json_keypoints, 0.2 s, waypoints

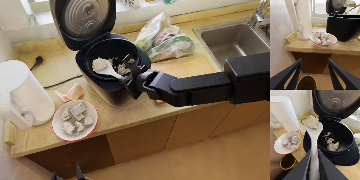R 526 0 226, 70 53 -48, 63 -78 5, 16. L 307 253 89, 97 7 -24, 7 -100 0, 70. Camera 113 71 773, 54 -15 -83, -27 -96 0
{"right": {"points": [442.3, -63.6, 284.0, 514.4, 14.3, 225.1, 537.2, -13.7, 227.0]}, "left": {"points": [190.6, 244.4, 118.4, 309.9, 207.5, 89.3, 303.7, 297.7, 89.6]}}

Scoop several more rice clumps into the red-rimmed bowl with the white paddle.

{"right": {"points": [394.3, -44.9, 269.0, 460.9, 35.9, 209.7, 475.4, 22.2, 210.6]}, "left": {"points": [190.5, 244.4, 118.4, 309.8, 207.6, 89.3, 303.5, 297.8, 89.6]}}
